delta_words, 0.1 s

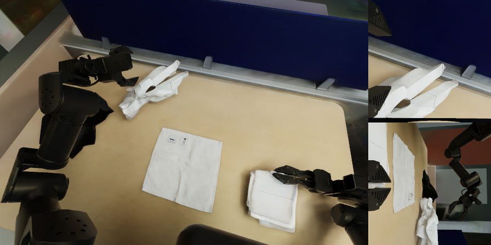R 362 690 129, -97 7 24, 24 1 97, 9. L -201 512 509, 29 62 73, 15 72 -67, 86. Camera 767, 0 89 45, 100 0 0

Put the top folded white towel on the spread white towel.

R right 1 up 16 near 4 tipaway 2 tipright 1 close 9 L tipaway 0 open 1
